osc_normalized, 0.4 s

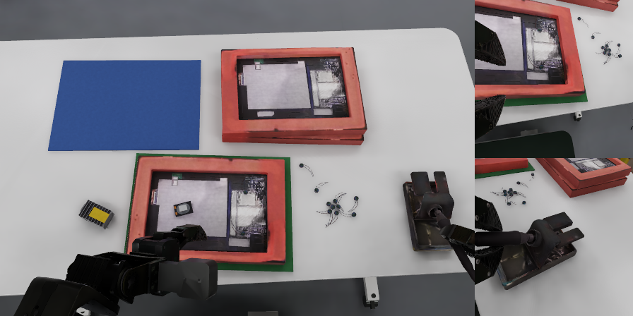R 334 -410 79, 47 42 -78, -32 -74 -59, 19. L 308 46 74, 30 -45 -84, -94 3 -34, 40. Camera 161 -5 859, 39 -2 -92, -1 -100 2

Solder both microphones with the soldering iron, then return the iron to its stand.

[0.036, 0.002, -0.021, 0.000, 0.000, 0.000, 1.00, 0.000, 0.000, 0.000, 0.000, 0.000, 0.000, 0.14]
